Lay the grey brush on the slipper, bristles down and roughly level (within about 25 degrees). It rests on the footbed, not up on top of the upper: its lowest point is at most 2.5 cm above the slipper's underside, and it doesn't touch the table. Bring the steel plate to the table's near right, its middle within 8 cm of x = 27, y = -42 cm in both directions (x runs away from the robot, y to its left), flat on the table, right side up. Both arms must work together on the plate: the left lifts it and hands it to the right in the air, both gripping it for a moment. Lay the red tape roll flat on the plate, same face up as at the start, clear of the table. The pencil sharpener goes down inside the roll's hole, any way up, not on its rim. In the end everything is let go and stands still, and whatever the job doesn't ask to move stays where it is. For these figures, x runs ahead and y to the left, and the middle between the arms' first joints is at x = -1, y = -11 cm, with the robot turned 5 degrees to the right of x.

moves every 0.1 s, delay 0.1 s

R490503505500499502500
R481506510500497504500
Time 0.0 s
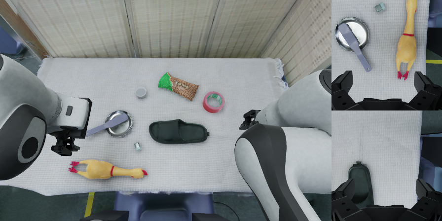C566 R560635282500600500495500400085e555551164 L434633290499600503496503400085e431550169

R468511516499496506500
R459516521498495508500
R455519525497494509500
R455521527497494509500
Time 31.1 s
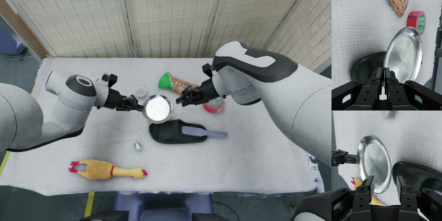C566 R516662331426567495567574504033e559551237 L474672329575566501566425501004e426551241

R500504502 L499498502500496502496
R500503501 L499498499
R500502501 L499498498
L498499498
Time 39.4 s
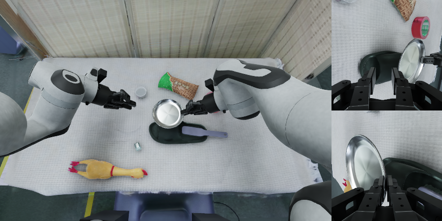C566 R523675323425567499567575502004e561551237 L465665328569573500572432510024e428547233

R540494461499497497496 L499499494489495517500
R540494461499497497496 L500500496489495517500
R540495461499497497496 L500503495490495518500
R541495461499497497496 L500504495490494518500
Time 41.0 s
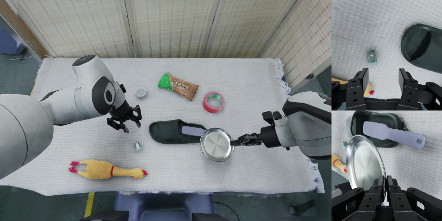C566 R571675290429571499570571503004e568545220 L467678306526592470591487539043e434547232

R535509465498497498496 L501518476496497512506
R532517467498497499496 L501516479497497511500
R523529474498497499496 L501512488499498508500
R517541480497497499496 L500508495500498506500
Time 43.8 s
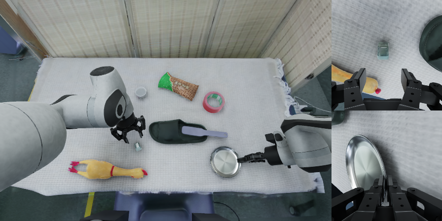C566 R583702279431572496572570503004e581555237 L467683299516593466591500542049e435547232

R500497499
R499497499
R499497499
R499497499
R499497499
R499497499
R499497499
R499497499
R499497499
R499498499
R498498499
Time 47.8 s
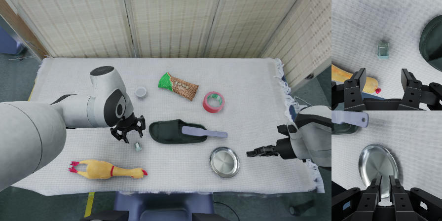C566 R588684285439579499579561504011e572547224 L467683299516593465591500542049e435547232

R491475531498499482500
R492486535498499483506
R494494539498500483506
R495501542498500485509
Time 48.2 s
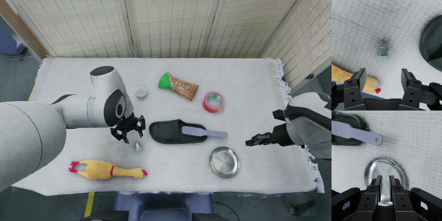C566 R584676295452588499588548505017e566544217 L467683299516593465591500542049e435547232

R497504546498500486500
R498504549498499487507
R499506553498499487500
R500509555498499487506
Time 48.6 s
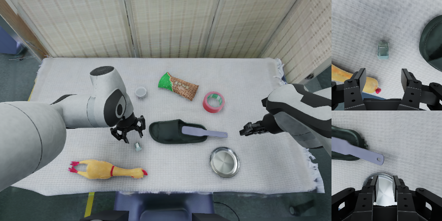C566 R581674306463593500593536505025e563545219 L467683299516593465591500542049e435547232

R499511557498500487500
R498512558498500488506
R498512558498500488500
R497512559498500488507
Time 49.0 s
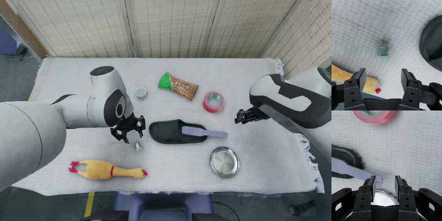C566 R578674318474597500597526505031e563546225 L467683299516593465591500542049e435547232

R497512559498500488500
R497512560499500488507
R496512560499500488500
R498512548499500491500
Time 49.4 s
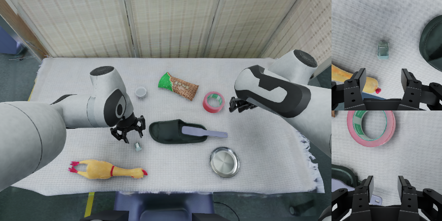C566 R576674332485599500599515505038e563549233 L467683299516593465591500542049e435547232

R499512544499500492500
R500511540499500492500
R501510537499500492500
R500509534499500493500
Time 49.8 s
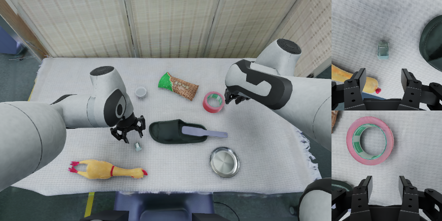C566 R574675340491600500599509505038e563552239 L467683299516593465591500542049e435547232

R500509531499500493506
R501509527499500494506
R501509524499500494505
R502509523499500495500
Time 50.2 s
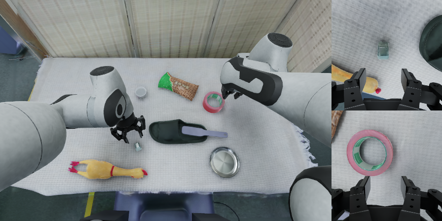C566 R573675345494600501600506505044e563554242 L467683299516593465591500542049e435547232

R502509522498500495500
R502509522498500494500
R502509520498500495500
R502509517498500495500
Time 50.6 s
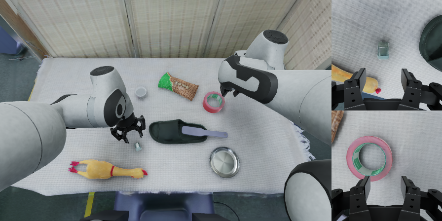C566 R573675348497600501600503505044e562555244 L467683299516593465591500542049e435547232

R502509514498500496500
R503509512498500496500
R503509511498500497500
R503508511498501497500
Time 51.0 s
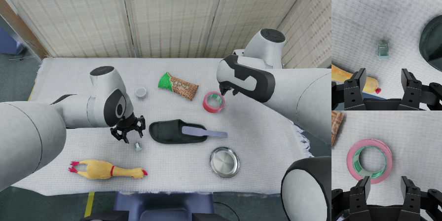C566 R573675349498600501600502505044e562556245 L467683299516593465591500542049e435547232

R502508511
R501506509
R501503505
hold
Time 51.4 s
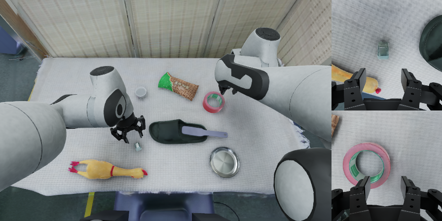C566 R573678352500600499600500505044e562558248 L467683299516593465591500542049e435547232

R501497499
R501496498
R500497497
R499497497
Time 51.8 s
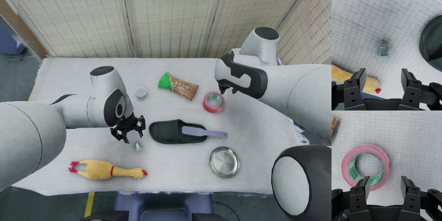C566 R573677353500600499600500504044e562558249 L467683299516593465591500542049e435547232

R499498497
R499498497
R499498497
R499498497
R499498496
R499499497
R499500497
R499501497
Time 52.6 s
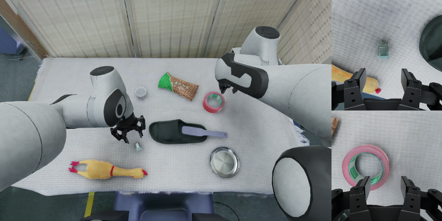C566 R573677353500600500600500504044e562558248 L467683299516593465591500542049e435547232

R499501497
R499501498
hold
hold
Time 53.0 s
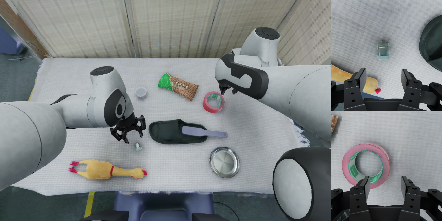C566 R573677352500600499600500504044e562558248 L467683299516593465591500542049e435547232

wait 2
R500511501
R501523501
R502536501
R502544502
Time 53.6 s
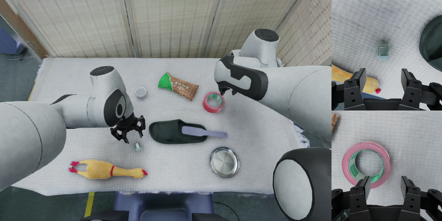C566 R573680351500600499600500505044e562558249 L467683299516593465591500542049e435547232

R502539504
R502537506
R502531508
R502527508
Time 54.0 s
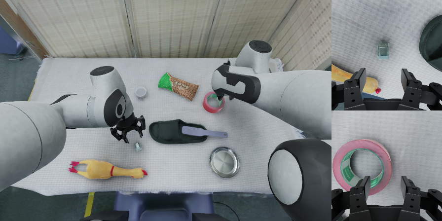C566 R573689350500600499600500505044e562561252 L467683299516593465591500542049e435547232

R503522508
R503520508
R503519508
R503518508
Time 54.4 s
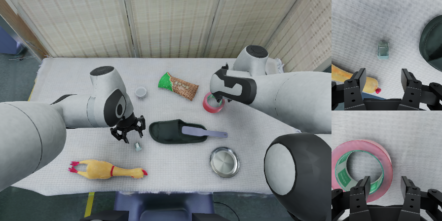C566 R573694350500600499600500504044e562563254 L467683299516593465591500542049e435547232

R503518508
R503518508
R503519508
R503517508
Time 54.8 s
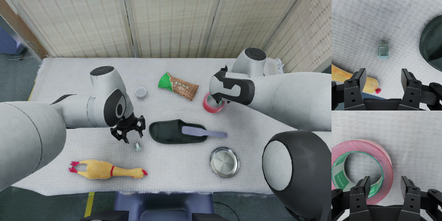C566 R573697350500600499600500504044e563564256 L467683299516593465591500542049e435547232

R503514508
R503511509
R503509509
R503508509
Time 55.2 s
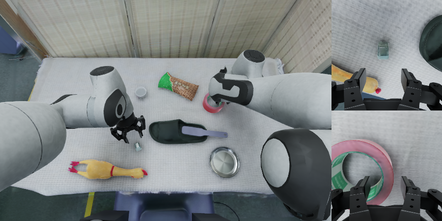C566 R573698350500600499600500504044e563565257 L467683299516593465591500542049e435547232

R503507508
R503506508
R502504507
R501501505
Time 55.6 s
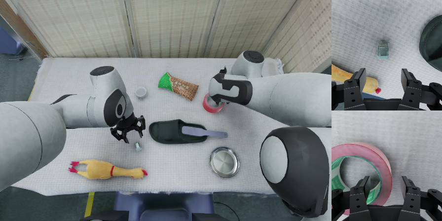C566 R573700351500600500600500505044e563566258 L467683299516593465591500542049e435547232

R500500502
R499498500
R499498498
R499498497
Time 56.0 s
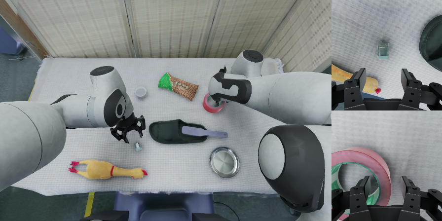C566 R573700352500600500600500505044e563567259 L467683299516593465591500542049e435547232

R500498497
R500498497
R500498497
R500498497
R500498497
R500498497
R500498497
R500498497
R500498497
R500498497
R500498498
R500499498
R500500498
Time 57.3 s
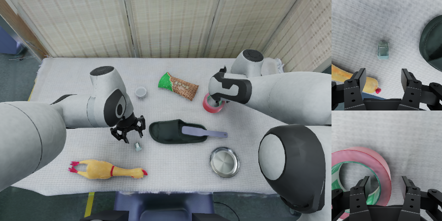C566 R573700352500600500600500505044e563567259 L467683299516593465591500542049e435547232

R500500498
R500501498
hold
hold
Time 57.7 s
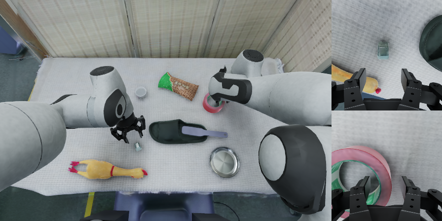C566 R573700352500600499600500505044e563567258 L467683299516593465591500542049e435547232

hold
hold
hold
R500500501501500500460 L500503500
R500500501501500500460 L500506500
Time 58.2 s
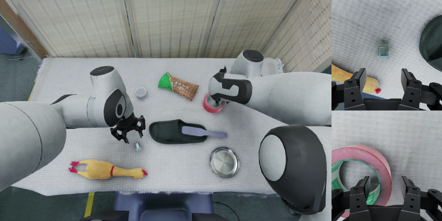C566 R573700351500600499600500505041e563567258 L467683299516593465591500542049e435547232

R500500501501500500460 L500509500500499499500
R500500501501500500473 L500512500
R500489501501500500483 L500514501501498499500
R500478501501500500483 L500517502
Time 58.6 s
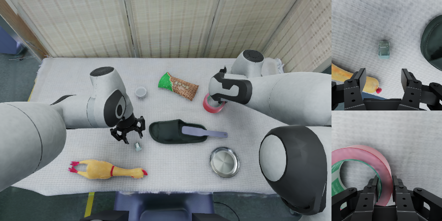C566 R573700351500600499600500505017e563566258 L467684298515592465591501542049e435547233

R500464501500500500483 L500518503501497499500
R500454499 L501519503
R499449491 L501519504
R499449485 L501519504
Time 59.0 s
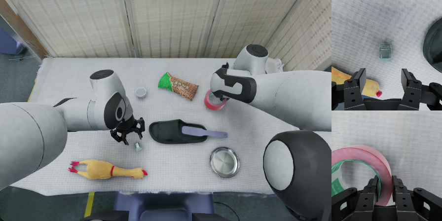C566 R574689352500600501600500504015e563562253 L467686298516593466590500543049e434548234

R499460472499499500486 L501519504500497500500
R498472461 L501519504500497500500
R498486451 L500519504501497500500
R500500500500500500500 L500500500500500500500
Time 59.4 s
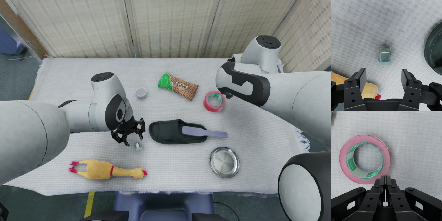C566 R574678345501600501600499504001e562556245 L467689298517592466590500544049e434548236

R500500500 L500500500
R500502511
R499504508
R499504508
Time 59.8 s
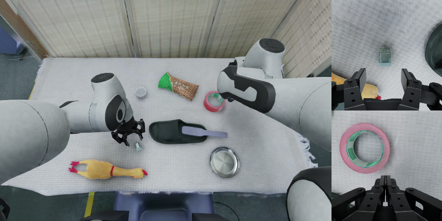C566 R575677343501600501600499504001e562553241 L467690298517592465590500544049e434549237

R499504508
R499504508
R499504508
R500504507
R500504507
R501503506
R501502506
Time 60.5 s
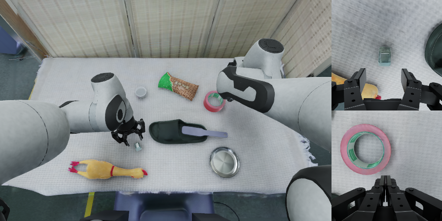C566 R574678344501600502600499504001e562554242 L467689298517592466590500544049e434549236

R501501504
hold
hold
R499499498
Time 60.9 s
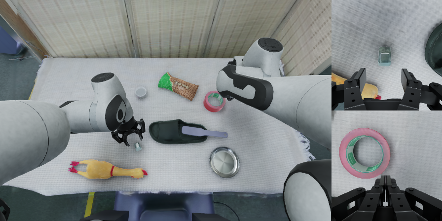C566 R574679345501600502600499504001e562555244 L467689298517592466590500544049e434549236

R499498498
R500498498
R500499498
R500499498
R500500504499500500514
R501501511499500500513
R501502516499500500528
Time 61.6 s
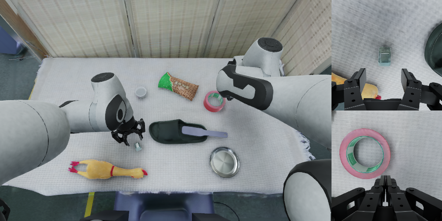C566 R574678346501600502600499504014e562555244 L467689298517592466590500544049e434549236

R501504519499500500516
R501505518499500500514
R501506514
R500506512498501500514
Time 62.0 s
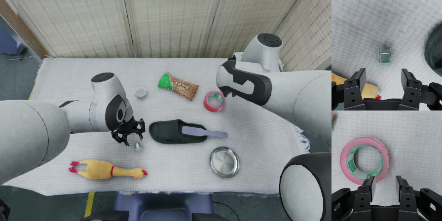C566 R575679350501600502600499504030e562557247 L467689298517592466590500544049e434549236

R500505511498501500514
R500504511499501500513
R500503512
R499503510
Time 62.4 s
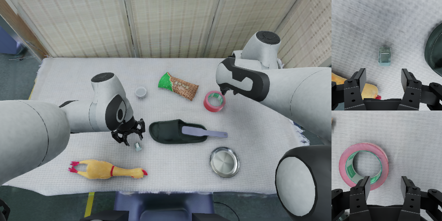C566 R575679353501600502600499504044e563558249 L467689298517592466590500544049e434549236

R499503507
R499503504
R499502503
R499502502
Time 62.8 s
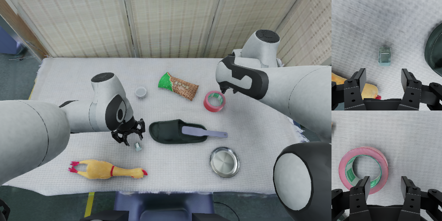C566 R575680354501600502600499504044e563559250 L467689298517592466590500544049e434549236

R499502502
R499501502
hold
hold
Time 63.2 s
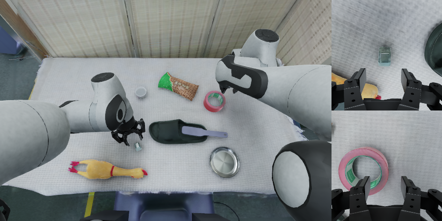C566 R575680355501600501600499503044e563560251 L467689298517592466590500544049e434549236

hold
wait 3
R500509497
R499519495
R499530494
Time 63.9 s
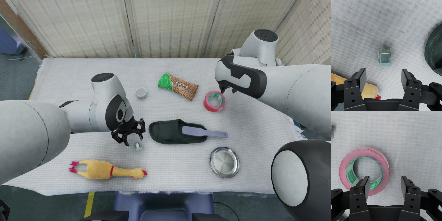C566 R574681355501600500600499503044e563561252 L467689298517592466590500544049e434549236

R499536495
R499530496
R500527496
R500522497
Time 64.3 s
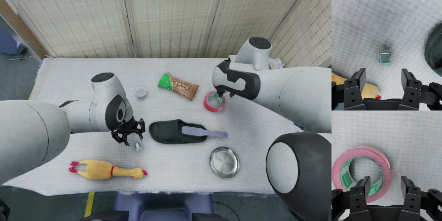C566 R574691354500600499600500503044e564564255 L467689298517592466590500544049e434549236

R500518497
R500514497
R500512497
R501511497
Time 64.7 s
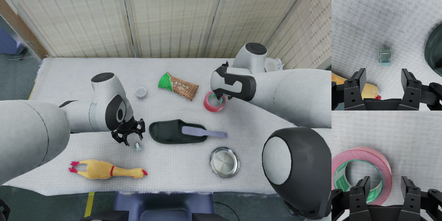C566 R574695354500600499600500503044e564566257 L467689298517592466590500544049e434549236

R501511497
R501511497
R501511497
R501510497
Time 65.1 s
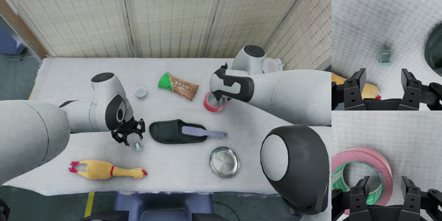C566 R574698354500600499600500503044e564567259 L467689298517592466590500544049e434549236

R501508498
R501505498
R501502498
R501501498
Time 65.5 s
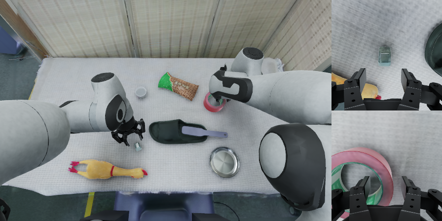C566 R574700354500600499600500503044e564568259 L467689298517592465590500544049e434549236

R501501498
R501501497
R501501496
R501499496
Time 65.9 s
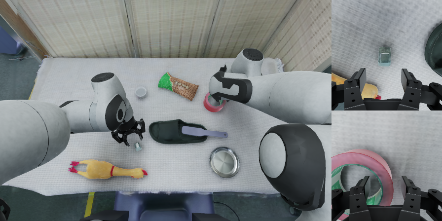C566 R574700354501600501600499503044e564568259 L467689298517592465590500544049e434549236

R501498497
R501496498
R500496499
R500496499
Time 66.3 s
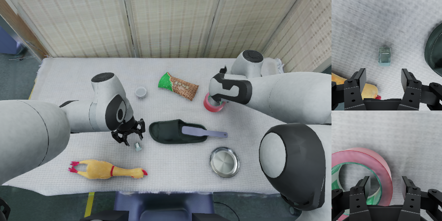C566 R574701353501600501600499503044e564568259 L467689298517592465590500544049e434549236

R499497499
R499498498
hold
hold
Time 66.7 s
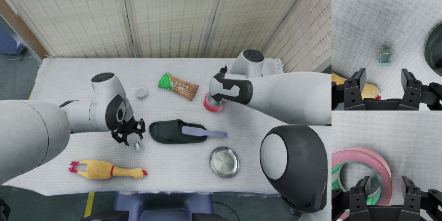C566 R574700353501600501600499503044e564567259 L467689298517592465590500544049e434549237

hold
hold
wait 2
R501500501499500500460 L500502501
R501500501499500500460 L500504501
